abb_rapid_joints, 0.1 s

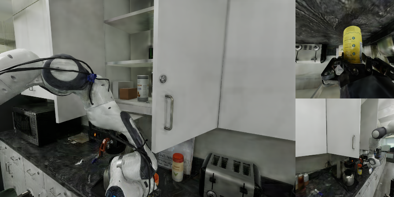R joints -7 55 -16 -111 137 126 -157, 637 -168 134, 82 22 -53, -25 97 2, 70. Camera 111 -585 688, 76 64 -14, 64 -76 1
MoveAbsJ [-7.1,55.5,-15.5,-110.8,137.5,125.7,-157.0], vmax, fine, tool0;
g_MoveTo 69.8;

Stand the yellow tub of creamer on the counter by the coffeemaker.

MoveAbsJ [-7.1,59.0,-16.1,-108.5,140.1,122.7,-158.7], vmax, fine, tool0;
g_MoveTo 29.6;
